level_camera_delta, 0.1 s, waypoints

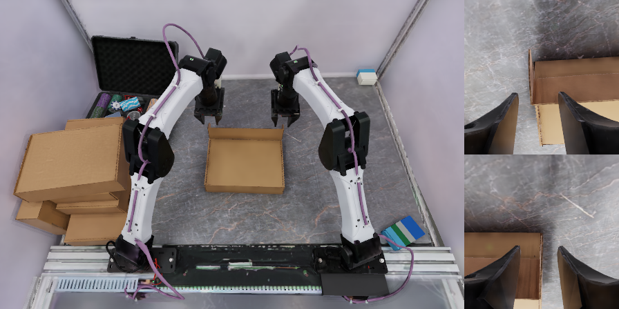R 153 757 554, 0 98 18, 100 1 -4, 41. L -95 718 541, 1 97 25, 100 1 -8, 40. Camera 852, -3 87 49, 100 3 0

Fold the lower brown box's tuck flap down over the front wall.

R494509498497500498499 L512482487506502500499
